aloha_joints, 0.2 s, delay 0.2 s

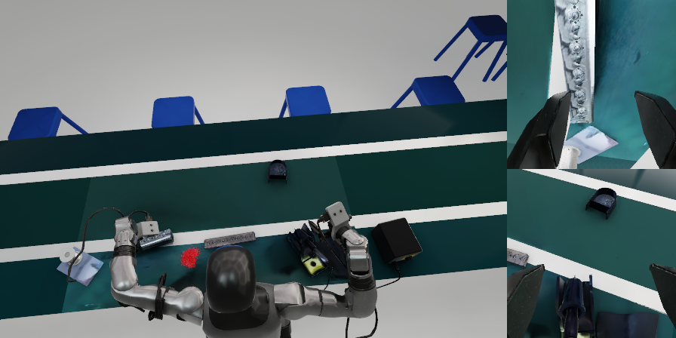R joints 12 -76 -73 -21 73 81 35, 233 -275 264, 76 32 -57, 38 -93 -2, 82. L joints -91 93 -91 21 -11 9 -76, 252 362 113, -2 9 -100, -97 -25 -1, 51. Camera -98 -43 1153, 51 -3 -86, -9 -100 -2
[-1.597, 1.623, -1.591, 0.368, -0.190, 0.150, -1.332, 0.62, 0.203, -1.321, -1.282, -0.368, 1.274, 1.407, 0.616, 1.00]

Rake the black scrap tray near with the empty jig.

[-1.702, 1.828, -1.545, 0.050, -0.135, 0.260, -1.479, 0.63, 0.203, -1.321, -1.282, -0.368, 1.274, 1.407, 0.616, 1.00]
